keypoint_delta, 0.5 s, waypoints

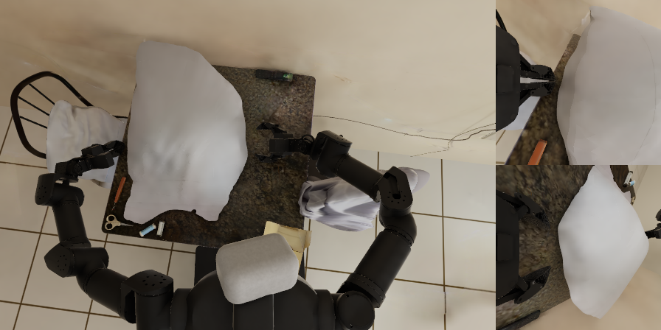R 26 1238 423, -72 63 29, 4 -37 93, 92. L -494 1257 414, 40 72 57, 21 53 -82, 0. Camera 1278, 0 97 26, 100 0 0

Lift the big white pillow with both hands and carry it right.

R456500500499502496500498504 L537500501501500501501500501
